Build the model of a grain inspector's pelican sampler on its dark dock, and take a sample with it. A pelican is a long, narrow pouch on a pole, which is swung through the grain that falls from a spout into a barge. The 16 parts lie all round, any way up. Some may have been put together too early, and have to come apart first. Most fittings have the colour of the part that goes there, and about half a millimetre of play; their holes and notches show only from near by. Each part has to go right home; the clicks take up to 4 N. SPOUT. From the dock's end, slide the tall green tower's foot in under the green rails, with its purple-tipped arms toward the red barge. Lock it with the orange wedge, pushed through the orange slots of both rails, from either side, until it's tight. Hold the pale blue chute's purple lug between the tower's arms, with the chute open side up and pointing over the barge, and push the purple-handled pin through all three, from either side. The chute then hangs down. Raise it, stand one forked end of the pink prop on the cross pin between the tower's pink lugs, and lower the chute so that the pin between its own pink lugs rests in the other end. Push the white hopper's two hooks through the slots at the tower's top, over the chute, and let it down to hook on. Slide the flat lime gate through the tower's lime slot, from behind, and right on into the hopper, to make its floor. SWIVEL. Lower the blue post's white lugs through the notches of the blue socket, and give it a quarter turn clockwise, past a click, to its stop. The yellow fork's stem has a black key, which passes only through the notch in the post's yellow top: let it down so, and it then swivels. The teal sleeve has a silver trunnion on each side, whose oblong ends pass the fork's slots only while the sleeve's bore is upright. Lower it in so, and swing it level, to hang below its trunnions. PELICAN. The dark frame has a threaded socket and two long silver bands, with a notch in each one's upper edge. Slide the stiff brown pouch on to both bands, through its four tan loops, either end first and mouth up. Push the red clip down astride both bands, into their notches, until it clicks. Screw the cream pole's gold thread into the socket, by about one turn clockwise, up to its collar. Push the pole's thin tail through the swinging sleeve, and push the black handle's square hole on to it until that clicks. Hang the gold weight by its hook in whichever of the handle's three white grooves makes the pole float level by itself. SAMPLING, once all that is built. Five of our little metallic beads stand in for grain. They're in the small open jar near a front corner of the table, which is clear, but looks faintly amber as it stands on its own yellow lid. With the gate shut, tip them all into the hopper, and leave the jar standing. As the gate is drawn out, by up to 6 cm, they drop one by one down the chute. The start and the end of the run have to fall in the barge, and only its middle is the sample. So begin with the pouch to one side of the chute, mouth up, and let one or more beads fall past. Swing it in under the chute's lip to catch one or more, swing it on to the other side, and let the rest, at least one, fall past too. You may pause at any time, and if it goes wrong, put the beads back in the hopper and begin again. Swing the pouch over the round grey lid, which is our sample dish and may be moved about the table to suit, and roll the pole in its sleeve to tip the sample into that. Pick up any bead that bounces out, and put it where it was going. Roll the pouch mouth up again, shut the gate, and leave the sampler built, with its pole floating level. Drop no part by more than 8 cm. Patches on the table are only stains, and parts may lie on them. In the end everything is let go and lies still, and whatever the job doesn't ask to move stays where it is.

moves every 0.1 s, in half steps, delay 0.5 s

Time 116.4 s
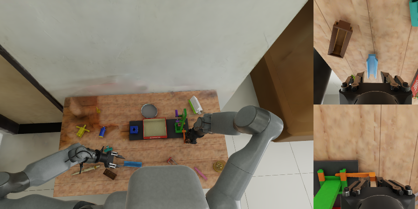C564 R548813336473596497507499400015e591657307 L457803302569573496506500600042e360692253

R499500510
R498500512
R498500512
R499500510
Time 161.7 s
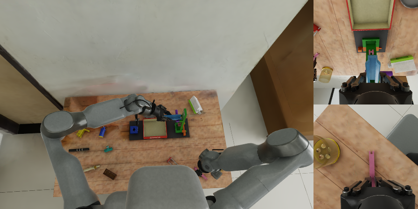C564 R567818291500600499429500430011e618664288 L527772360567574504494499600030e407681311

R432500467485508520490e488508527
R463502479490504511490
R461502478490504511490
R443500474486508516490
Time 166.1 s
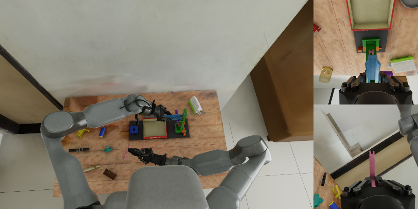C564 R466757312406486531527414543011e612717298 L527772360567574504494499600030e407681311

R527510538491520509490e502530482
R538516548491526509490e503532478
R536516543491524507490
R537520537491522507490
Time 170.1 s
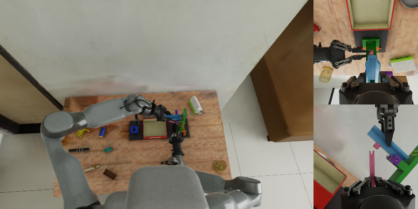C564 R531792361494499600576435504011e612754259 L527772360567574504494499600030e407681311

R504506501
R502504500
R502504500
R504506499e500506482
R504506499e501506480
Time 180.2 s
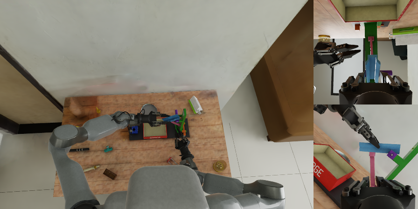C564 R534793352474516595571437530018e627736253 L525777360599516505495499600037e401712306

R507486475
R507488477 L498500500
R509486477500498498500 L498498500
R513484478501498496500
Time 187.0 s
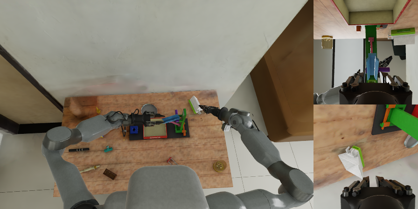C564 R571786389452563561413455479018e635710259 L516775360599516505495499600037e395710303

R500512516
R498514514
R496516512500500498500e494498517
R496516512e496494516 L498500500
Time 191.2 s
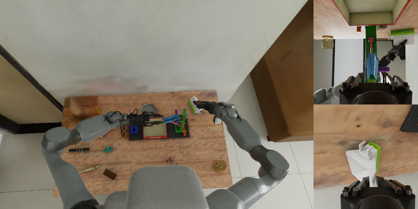C564 R567807406457568560410470469018e625721279 L515775360599516505495499600037e394710303

R498502498
hold
hold
hold
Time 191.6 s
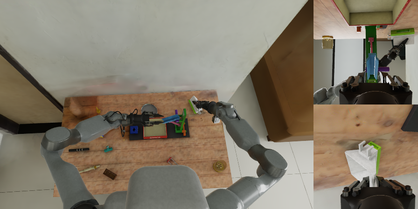C564 R566808407457568560410470469018e624721280 L515775360599516505495499600037e394710303

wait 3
R500502500500498502481
R498504502500498502481
R500504502500500500490
R498504500500500500495
R498504498498500500495
R498504498498500500495
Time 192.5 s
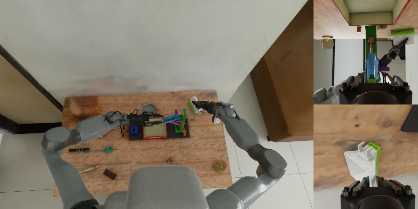C564 R566809407456567560410469468014e624722280 L515775360599516505495499600037e394710303

R500504498
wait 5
R498498498 L500488500
R498494498 L500476500
R500488498 L500468502
R500484500 L500468502
R502482502 L500468502
R499478506 L500468502
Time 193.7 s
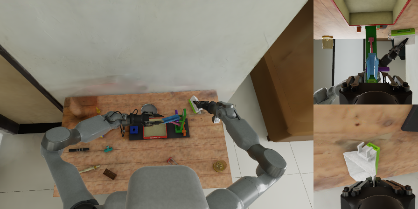C564 R566809407456567560410469468006e623722280 L515775360599516505495499600037e394709303

R499476506 L502468502
R499476506 L502470502
R501458506 L475450521497488495500
R501438506 L446430541495480495500
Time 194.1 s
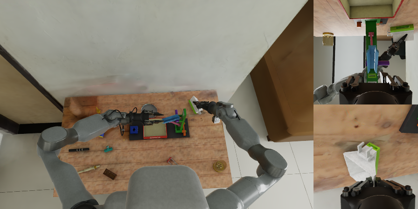C564 R566809406456568559410469468006e624721280 L514769360599516505495500600037e392706302

R501438510 L448446537497482495500
R501454508 L473470523499490496500
R499470504e506478501 L482492512496494497500
R499470506e506476501 L477492517498492500500
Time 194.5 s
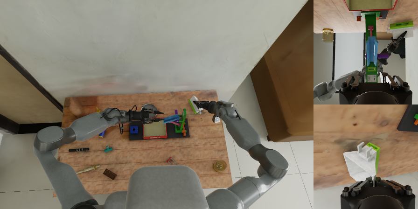C564 R566806406456568558410469469006e625720280 L514763360599516506494500600037e390703300

R501470506 L477490519498490500500
R501470506 L479488517498492498500
R499472504 L479490517498492498500
R499472504 L479490517498492498500
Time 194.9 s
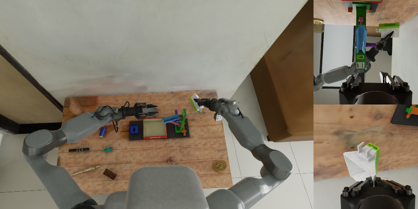C564 R566798406456568559410469469006e626717279 L505754367598513516483503599037e384699295

R499470504 L477490517498492498500
R499468506 L477490517498492498500
R499468506 L477490519498492498500
R499468506e506478501 L477490517498492498500
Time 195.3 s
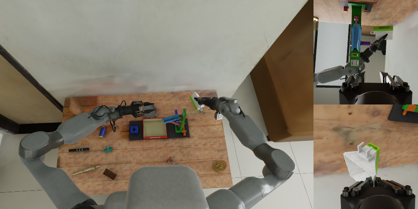C564 R566795406456568559410469469006e627715279 L501753370597512522478505597037e382698293

R501468504e506476501 L477490519498492498500
R503468505 L477490519496490497500
R501470504 L477490519498490500500
R499474504 L478490515498492500500
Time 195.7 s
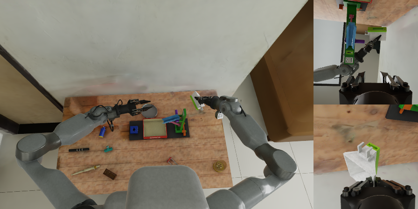C564 R566791406456568558410469469006e628713278 L496751373596511527472506596037e380698291

R499472504 L478490515498494498500
R499468506 L476492515498492498500
R499468506 L476492517498490498500
R499468506e504478501 L476492515498492498500
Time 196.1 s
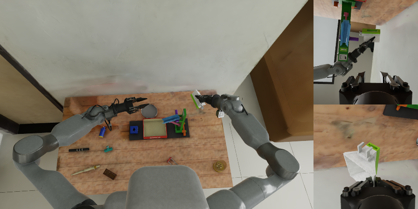C564 R566787406456568559410469469006e628710278 L491749377594510533467509594037e378698288

R499468504e504476501 L476490515498492498500
R501468504 L474490517498492498500
R499470504 L474490515498492498500
R499474504 L478492513498492498500
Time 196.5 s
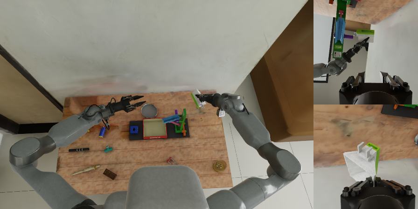C564 R566784406456568558410469469006e629709278 L486748380592509538462510592037e376697286

R497472504 L476490515498492498500
R499470504 L476490513496492497500
R499468504 L474490513498492498500
R499468504e504476501 L474492513499492496500
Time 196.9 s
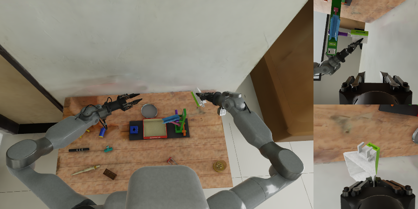C564 R566780406456568559410469469006e629706278 L481746383590508543457512589037e374697284

R499468506e502474500 L474492513499492496500
R501468504 L472492512498490498500
R499468504 L472492512498490498500
R500472502 L476492511498494498500
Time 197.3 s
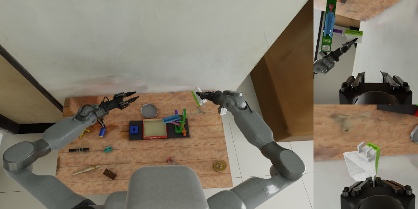C564 R566777406456568558410469469006e630705277 L476745385588508548452514586037e372697281

R497472504 L476492511498494498500
R499470504 L472492512498492498500
R497470504e502480498 L470492512497490495500
R499468504e502476500 L472492510497492495500
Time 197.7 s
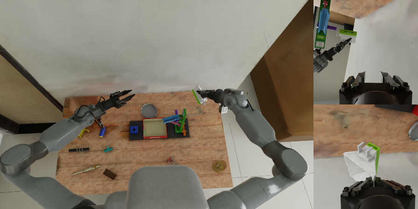C564 R566773406456568559410469469006e630702277 L471743387585506553447516583037e371697279

R499468504 L475492509498492498500
R499468504 L474492511498492498500
R500472502 L474490511498492498500
R500474502 L474492511498492498500
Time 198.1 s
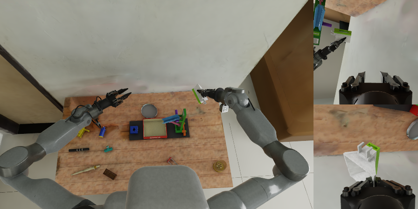C564 R566769406456568558410469469006e630701277 L465742390582505557443519580037e369696276

R499470504 L472492510499492496500
R497470504e500478500 L473492508499492496500
R497468504e500476500 L473494508498492498500
R499470504 L473494508498492498500
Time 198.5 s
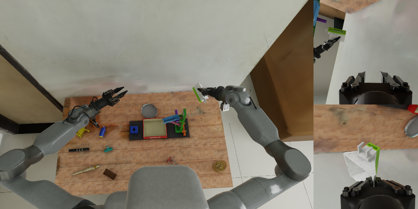C564 R566765406456568559410469469006e631698277 L460741391579505562439521576037e368696274

R497468504 L473492508499492496500
R498472502 L471492508499492496500
R498470502 L473494508496492497500
R497470504 L475494509496492497500
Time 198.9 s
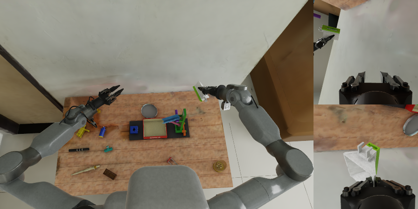C564 R566762406456568559410469469006e631696276 L455739393576504565436523573037e367696271

R497470504e500476498 L475492507499492496500
R497470504e500472498 L473494506499492496500
R497468504 L471494506499492496500
R494468503 L471496506499492496500
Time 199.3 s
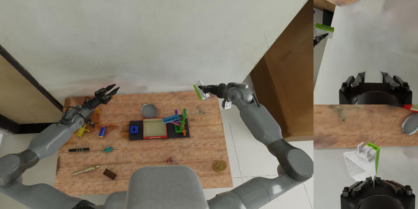C564 R566758406456568558410469469006e631694276 L448738395571503570432526568037e366696269

R494472501 L471496504498492498500
R496472501 L471496504498492498500
R495468503 L471494504497492495500
R497470504e498474498 L473494504497492495500
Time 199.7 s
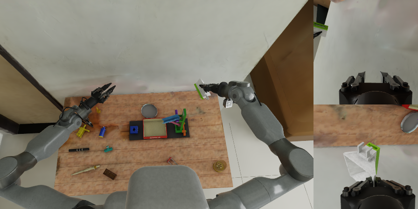C564 R567755407456568559410469469006e631691276 L443737396567502574429529564037e365696266

R495470503504498501495e498472498 L473494504499492496500
R496470501 L471496502499492496500
R494468503504498499495 L469496502499492496500
R494472501 L469496502499492496500
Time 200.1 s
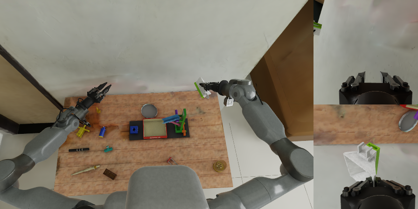C564 R566751406456568559410469469006e631689276 L437736397563502578426532559037e364696264

R494472501 L471496502499492496500
R494470503504498499495e498474498 L471498502499492496500
R494468503e496470497 L471498502497492495500
R494470501 L471498502497492495500
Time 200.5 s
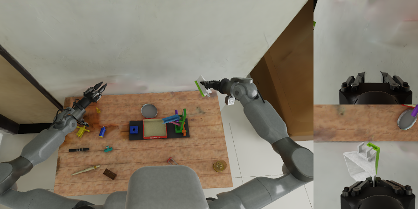C564 R566747407456568559410470468006e631686276 L431735398559501581424535555037e363696261

R492472503504498499495 L472496500499494496500
R490478501504496499495 L472496500499494496500
R490480501506496497495 L470498500499492496500
R492478501506496497495e496476497 L469498502499490496500
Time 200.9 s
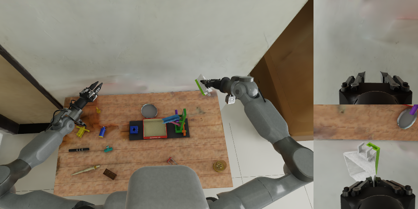C564 R566744407457568560410471468006e631684276 L426734398555500584422537551037e362696259

R492478501506498497495e496470497 L472498500499492496500
R492476503505498497495 L472498500497492495500
R488476502505496497495 L470498500497492495500
R492478501506496499495 L474498500499494496500
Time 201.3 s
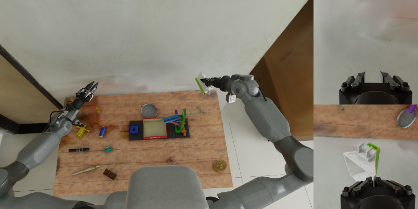C564 R565740407457567560410473466006e630681275 L419734398550500587421541546037e361696256

R492484501506496499495 L472496500499494496500
R492488501505496497495e496478497 L470498498499492496500
R492488501505496497495e494472499 L468500498497490495500
R488486500506496497495 L472500498497492494500
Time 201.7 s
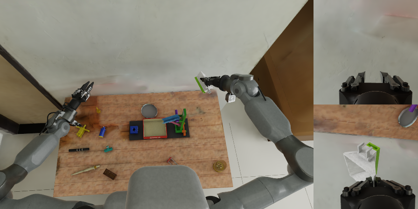C564 R564738407458567562410477464006e630678275 L413734398544500590420544540037e361696253

R488486500506496497495 L472500498499492494500
R490490499505496497495 L470500498499492496500
R492488501506496497495 L470502496497492495500
R492488501506496497495e494478497 L472500496497494495500
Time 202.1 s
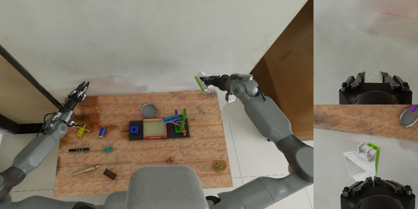C564 R564737407458566562410480461006e630676275 L407733398539500592419547535037e360696251

R490490499504496499495e494474497 L474500496499494494500
R490488499505496497495 L472500496499492494500
R488486500506496497495 L471502494499492494500
R488488498506496497495 L471504492497492494500
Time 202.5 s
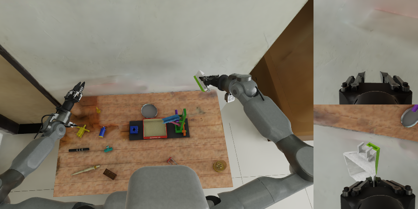C564 R562735407459565564410484459006e629674275 L401733397534499594419551529037e360696248

R490490499505496497495 L471504492497492495500
R492490499505496497495e494482497 L473504492499492496500
R492490501506496497495e494480497 L473502494499492494500
R490488499505496497495 L475504495497492494500
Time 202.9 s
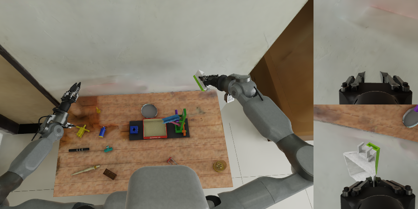C564 R561735407459564565411487456006e628671274 L396733396529499596420555525037e359696246

R488488498505496497495 L473504492497492494500
R488488498506496497495 L473504492499494494500
R488490498506496499495 L471506492499492494500
R490492499504496499495 L471506492497492494500
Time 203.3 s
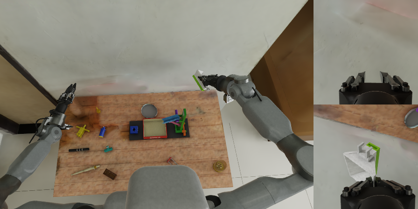C564 R561734407459563566412491454006e628670274 L390734395524500597421558519037e359696243

R492490499505496497495e496486497 L471506490497492494500
R488490496505496497495e496484497 L473504490497492494500
R486488496506496497495 L473504492497492494500
R488488498506496497495 L475504493499494496500
